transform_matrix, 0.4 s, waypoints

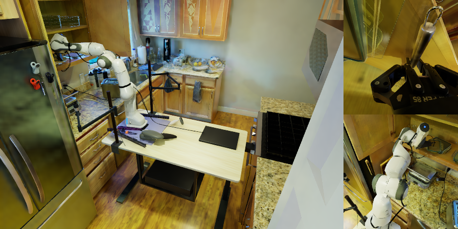R 743 218 535, 52 40 -75, -73 67 -14, 18. Camera -1023 1468 1090, 32 -80 -50, -93 -38 0
matrix: -0.446 -0.728 0.520 0.743 -0.622 0.670 0.405 0.218 -0.643 -0.143 -0.752 0.535; gripper: 0.018

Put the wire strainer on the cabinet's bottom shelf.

matrix: -0.421 -0.762 0.492 0.756 -0.616 0.638 0.462 0.217 -0.666 -0.109 -0.738 0.531; gripper: 0.000
